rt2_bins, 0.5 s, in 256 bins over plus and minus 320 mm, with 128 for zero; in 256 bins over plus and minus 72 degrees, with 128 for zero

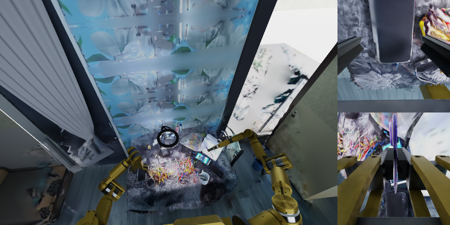R 597 -324 109, 12 64 -76, 46 -71 -53, 5. L 476 314 61, 0 1 -100, -4 -100 -1, 88. Camera -58 78 1318, 70 -4 -71, -9 -99 -3

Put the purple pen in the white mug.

0 122 135 133 128 98 152 255 128 128 128 128 128 128 11
